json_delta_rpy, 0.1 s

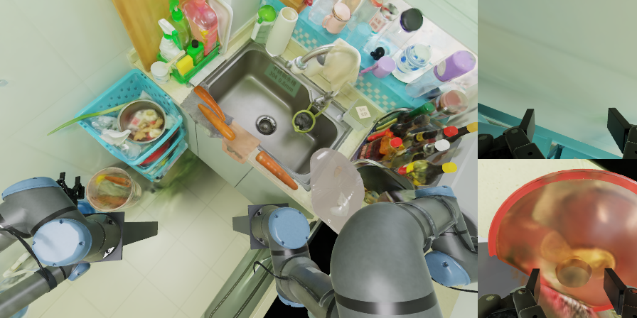R -57 -759 998, 13 -12 -99, 23 97 -8, 62. L 264 531 624, 99 6 -11, 8 35 93, 71. Camera 34 -57 1748, 25 -15 -96, -6 -99 14

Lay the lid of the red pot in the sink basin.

{"right": {"position": {"x": -0.1, "y": -0.2, "z": -1.6}}, "left": {"grip": 0.80}}
